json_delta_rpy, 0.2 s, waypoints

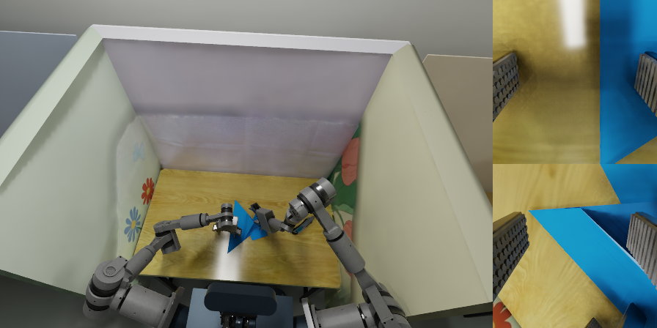R 451 -17 78, 48 40 -78, -68 -40 -62, 63. L 366 109 10, 1 4 -100, -10 -99 -5, 71. Camera -82 -10 1306, 56 4 -83, 8 -100 1

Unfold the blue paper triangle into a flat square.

{"right": {"position": {"x": 2.1, "y": 0.9, "z": 2.2}, "rotation": {"roll": 0.3, "pitch": -0.3, "yaw": -0.3}, "grip": 0.77}, "left": {"position": {"x": 0.0, "y": 0.1, "z": 0.0}, "rotation": {"roll": 0.1, "pitch": 0.0, "yaw": 0.1}, "grip": 0.87}}
